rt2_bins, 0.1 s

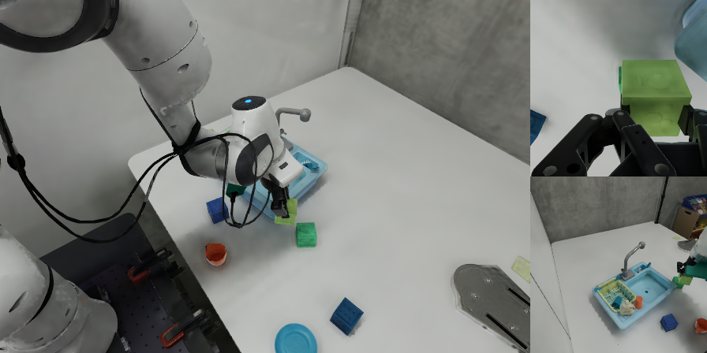R 534 -9 152, 17 -19 -97, 70 71 -1, 46. Camera 191 -363 828, 41 53 -75, 79 -61 0

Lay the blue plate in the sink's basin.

0 123 120 128 128 128 118 237
